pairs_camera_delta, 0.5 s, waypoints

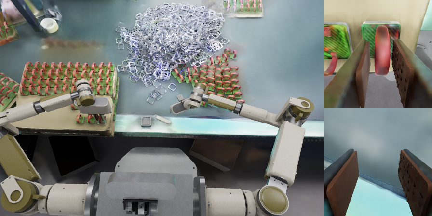R 98 -14 1287, -13 1 99, 92 -37 12, 36. L -317 49 1194, 0 48 88, 100 2 -1, 20. Camera 1313, 0 -32 -95

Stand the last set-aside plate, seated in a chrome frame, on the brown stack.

R: rotation rx=-0.1 ry=-0.1 rz=+0.1 grip=+1 | L: position x=+0 y=-9 z=-27 grip=+16
